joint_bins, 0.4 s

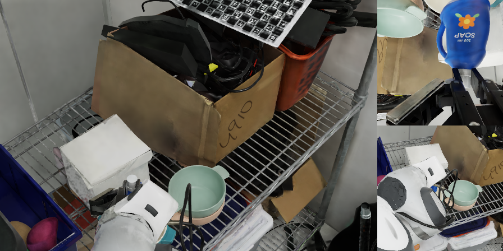R joints 63 59 -57 -130 24 197 47, 671 -62 195, 66 -51 -56, 60 80 -2, 20. Camera 169 237 1030, 49 -43 -76, -66 -76 0

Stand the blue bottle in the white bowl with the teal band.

122 140 137 134 131 133 135 0
